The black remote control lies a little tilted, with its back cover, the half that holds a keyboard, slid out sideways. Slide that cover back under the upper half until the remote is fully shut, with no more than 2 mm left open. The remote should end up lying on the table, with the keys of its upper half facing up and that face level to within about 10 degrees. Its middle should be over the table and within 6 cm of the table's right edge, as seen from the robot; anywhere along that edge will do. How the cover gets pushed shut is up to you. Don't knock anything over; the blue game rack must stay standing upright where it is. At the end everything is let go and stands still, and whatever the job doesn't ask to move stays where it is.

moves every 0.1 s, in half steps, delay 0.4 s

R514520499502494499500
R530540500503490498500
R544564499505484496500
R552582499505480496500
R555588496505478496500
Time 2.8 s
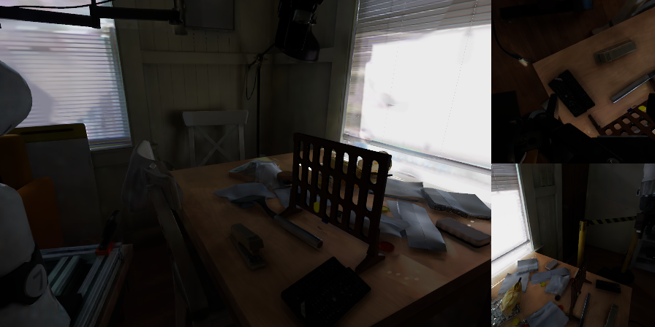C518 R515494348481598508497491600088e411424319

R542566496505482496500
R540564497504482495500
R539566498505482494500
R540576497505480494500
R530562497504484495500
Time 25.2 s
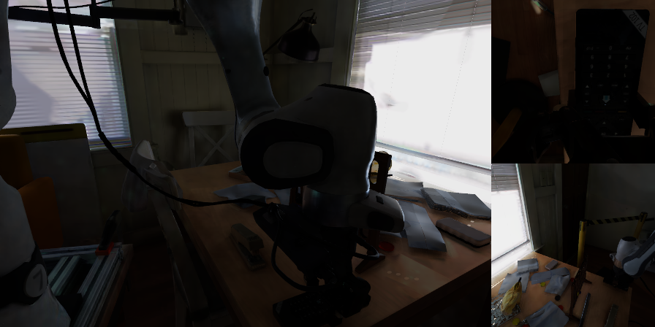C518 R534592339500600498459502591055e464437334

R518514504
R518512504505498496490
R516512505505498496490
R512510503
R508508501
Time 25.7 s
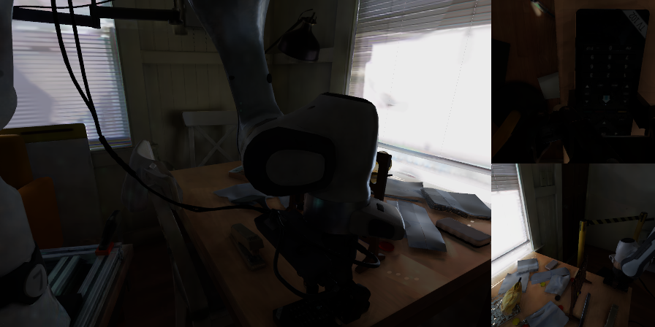C518 R534594339499600497458502591055e466438334

R506504501
hold
hold
hold
hold
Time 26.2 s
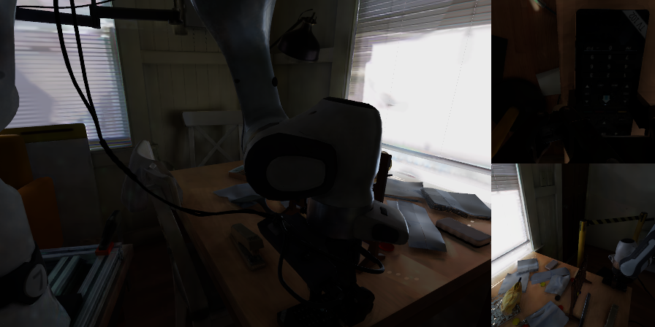C518 R536596339500600499458501591055e468439334

R498500501500500500533
R498496501500500500533
R498476501500500500533
R498456501500500500525
R497416500501500502516
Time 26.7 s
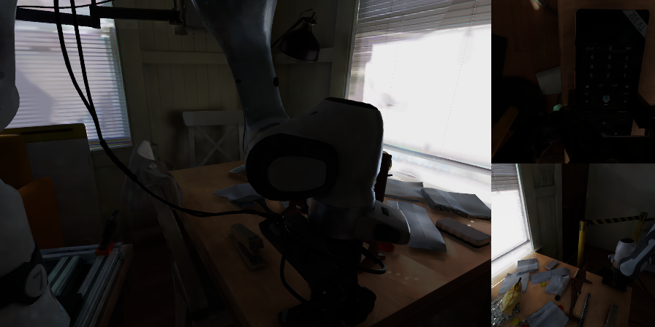C518 R537596339501600499458501591055e468439334

R492382499500500503507
R488374497
R482378496
R478416497
R472452496495504504500
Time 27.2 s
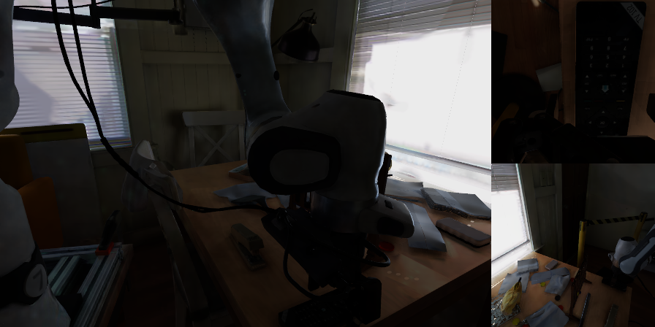C518 R538592340502600500458500591088e465438333

R468480494495504504500
R468494494494504505500
R471496492494504505500
R474494492495504504500
R478490494
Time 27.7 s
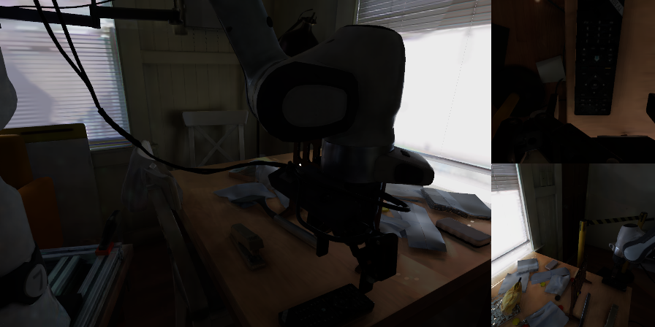C518 R540575340502600502456499590088e454431329

R485490496
R492490499
R497494500
hold
hold
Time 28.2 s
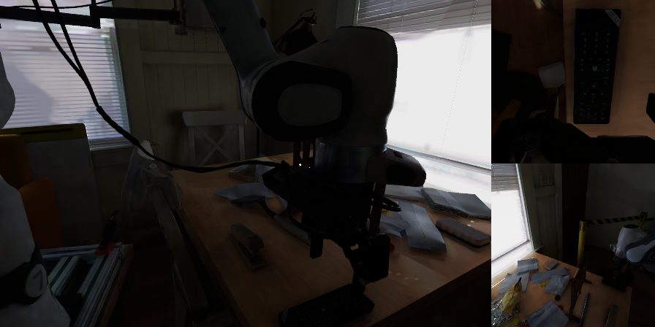C518 R537576339501600500457500590088e453430329

R503504500
R503504500
R503504500
R503504500
R503504500
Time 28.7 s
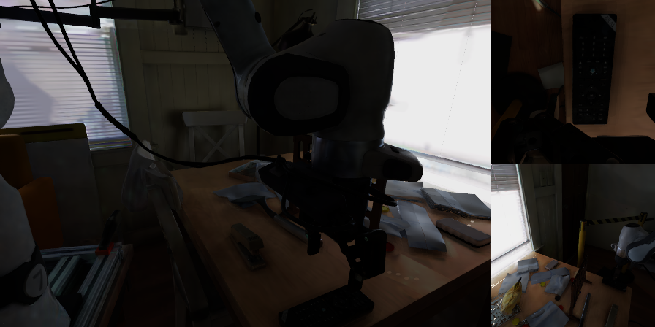C518 R536574339500600500458500591088e451429328

R503504500
R503504500
R503504500
R503504500
R503502500
R504502499
R506500501
R506500501
R506500501
R506500501
R506500501
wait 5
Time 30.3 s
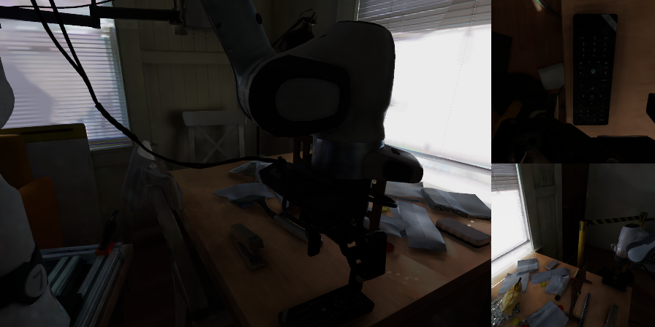C518 R536575339500600500458501591088e451430328

hold
hold
hold
hold
hold
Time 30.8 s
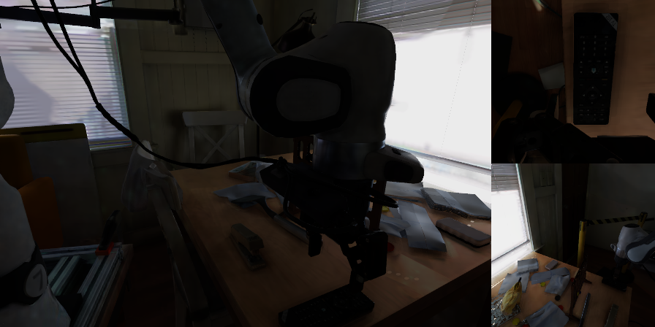C518 R537575339500600499458501591088e452430328

done
